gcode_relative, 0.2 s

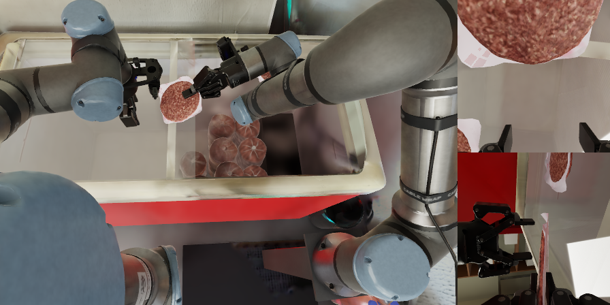R 468 68 88, -29 92 -26, 8 -25 -97, 11. L 436 215 62, 0 0 -100, -100 -8 0, 70. Camera 56 41 722, 35 -10 -93, -10 -99 7

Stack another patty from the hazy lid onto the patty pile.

T1 G91 G1 X47.2 Y-73.9 Z-6.3 A-0.5 B0.1 C-6.9 S11.2
T2 G91 G1 X0.4 Y0.0 Z0.1 A0.0 B0.0 C0.0 S70.4
